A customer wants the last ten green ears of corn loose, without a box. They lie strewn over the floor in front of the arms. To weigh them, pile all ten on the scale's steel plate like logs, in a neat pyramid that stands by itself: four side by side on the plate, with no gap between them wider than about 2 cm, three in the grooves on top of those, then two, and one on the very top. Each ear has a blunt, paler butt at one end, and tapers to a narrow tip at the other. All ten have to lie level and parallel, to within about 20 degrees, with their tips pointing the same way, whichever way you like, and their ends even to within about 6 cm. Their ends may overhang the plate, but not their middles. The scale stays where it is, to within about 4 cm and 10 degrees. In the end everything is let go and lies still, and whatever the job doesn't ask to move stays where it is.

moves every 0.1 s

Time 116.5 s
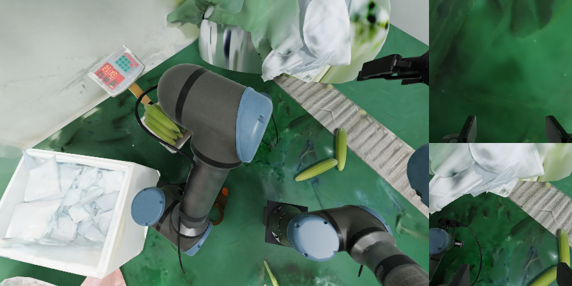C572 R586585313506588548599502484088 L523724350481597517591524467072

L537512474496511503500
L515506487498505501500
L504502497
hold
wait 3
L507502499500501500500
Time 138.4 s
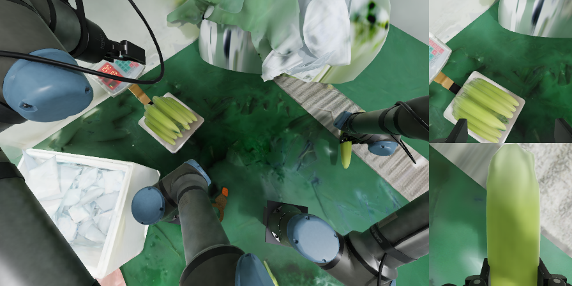C572 R664733319500600500598500478045 L435585338507587550599501484087

R427471532501487500490
R405464534501484500490
R389460529501481500490
R378459520501479501490
R372460506501477500490
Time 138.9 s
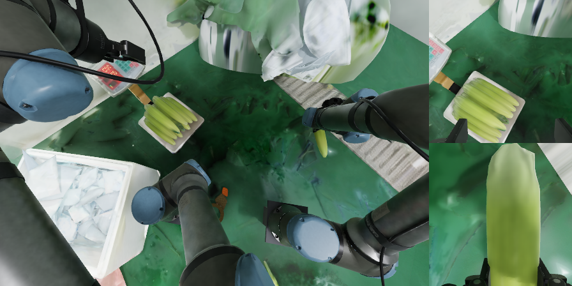C572 R619716332499600501600501506045 L435585338507587550599501484087

R374463491502476501490
R381467477502476501490
R393472465501477501490
R408477459501479501490
R426483456501482501490
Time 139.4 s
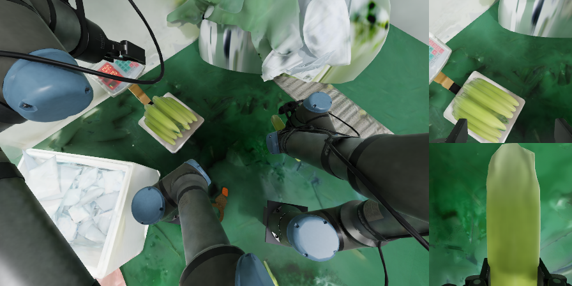C572 R570703321497600503591502541045 L435585338507587550599501484087

R444488459501485501490
R461493467500489501490
R477496479500493501490
R490499491500497500490
R497500497
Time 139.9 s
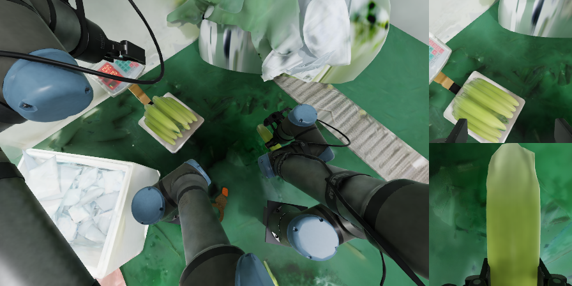C572 R556700310495600503585502553045 L435585338507587550599501484087

hold
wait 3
R498500503
R491499512500499500490
R479496526500498500490
R465494539500497500490
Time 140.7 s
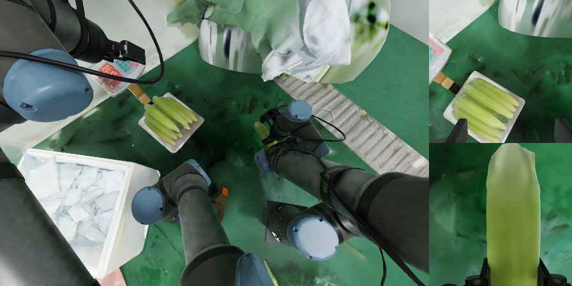C572 R551699316496600503584502554045 L435585338507587550599501484087

R452493550500496500490
R440492557500496500490
R428491562500495500490
R416490564500495500490
R406491562501494499490
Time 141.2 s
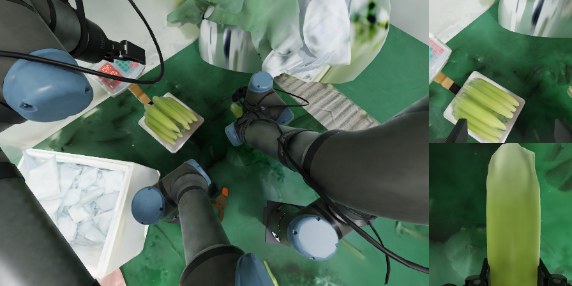C572 R521694343495600503580502560045 L435585338507587550599501484087

R397491558501494499490
R390491551501493500490
R386492543500493500490
R383493533500493500490
R384494523500494500490
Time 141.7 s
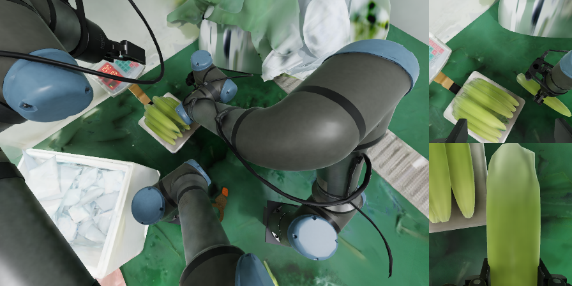C572 R470690364495600504573501568045 L435585338507587550599501484087

R388495514501494500490
R394496506501494500490
R402497498501495500490
R413498493500495500490
R426499489500496500490
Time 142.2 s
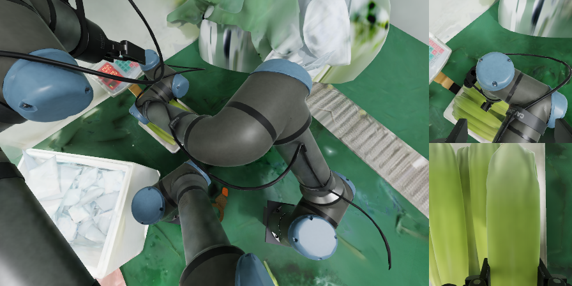C572 R425688366494600505567500574045 L435585338507587550599501484087

R441500489500496500490
R457500490
R474501494
R489501497
R498502499
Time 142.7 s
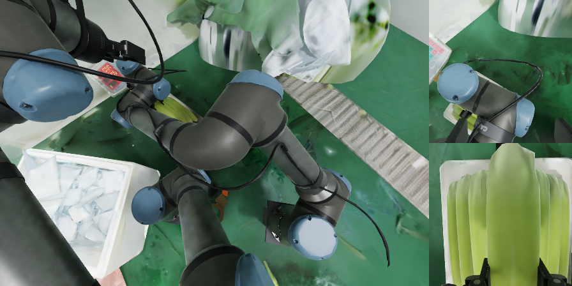C572 R410688363494600505565500576045 L435585338507587550599501484087

hold
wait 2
R500507500
R501513500
R501516501
R501514501
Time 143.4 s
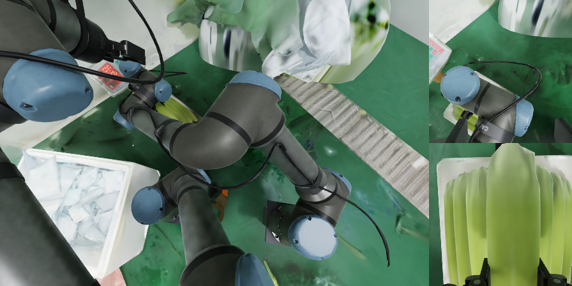C572 R410691363494600505565500576045 L435585338507587550599501484087

R500511501
R501507500
R501505500
R501503500500500500514
R500502501500500500506
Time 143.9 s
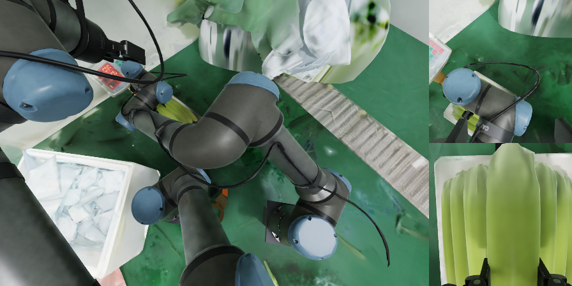C572 R410694363494600505565500576048 L435585338507587550599501484087

R500502501500500500506
hold
R501495501
R501489501
R501484500
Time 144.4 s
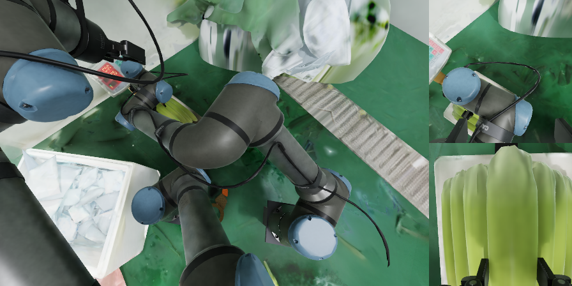C572 R411692363494600505565500576051 L435585338507587550599501484087

R499481501
R499480501
R499480501
R500481500500500500521
R500481500500500500521
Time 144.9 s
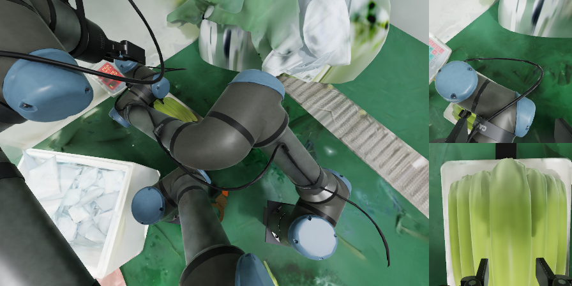C572 R411685363495600505565500576058 L435585338507587550599501484087

R500483500500500500535
R499485501501500500523
R499491501501500500514
R499495501
R500498500
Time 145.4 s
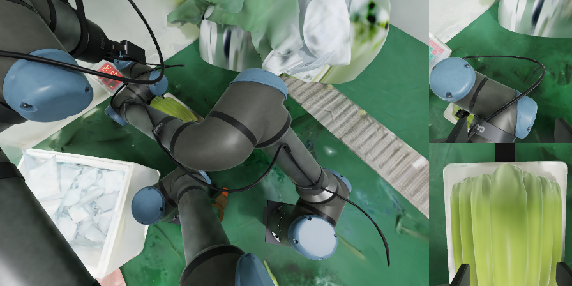C572 R411681363495600505565499576087 L435585338507587550599501484087

R500498500
hold
hold
hold
R500489506
R501465520
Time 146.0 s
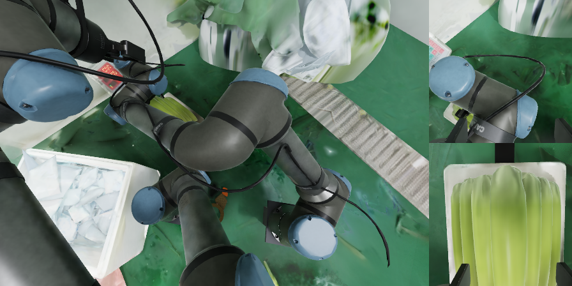C572 R411678364495600506565499576087 L435585338507587550599501484087

R504442533
R507447531
R505473516
R502495504
R500503500
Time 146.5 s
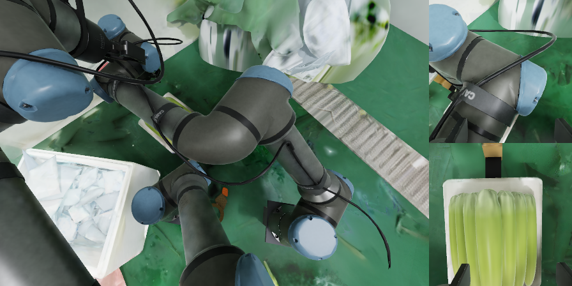C572 R412662373494600506565499576087 L435585338507587550599501484087

R500503500
R500503500
hold
hold
hold
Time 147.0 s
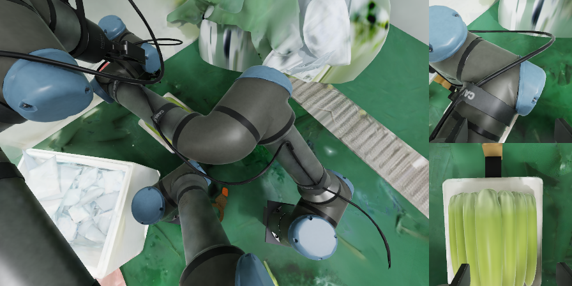C572 R412663373495600506565499576087 L435585338507587550599501484087

hold
hold
hold
hold
hold
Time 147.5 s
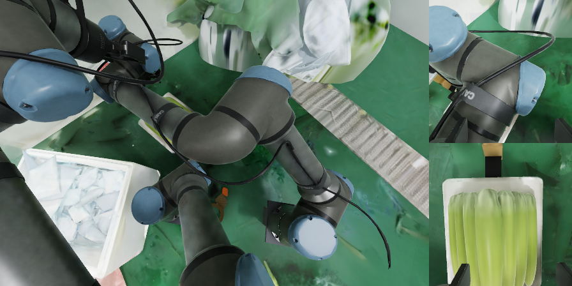C572 R412663373495600506565499576087 L435585338507587550599501484087

hold
hold
hold
hold
hold
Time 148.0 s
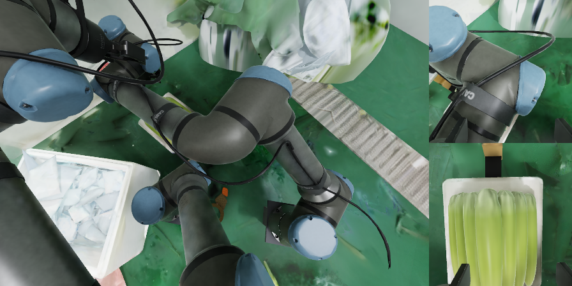C572 R412663373495600506565499576087 L435585338507587550599501484087

done
